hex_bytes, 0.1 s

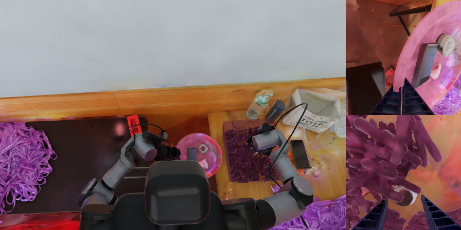R 452 1323 403, 16 96 21, 80 0 -60, 57. L 30 1249 329, 56 83 8, 82 -56 11, 4. Camera 1331, 0 91 42, 100 0 0

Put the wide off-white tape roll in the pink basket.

8027FB81A800800800710800800800800800800FFF
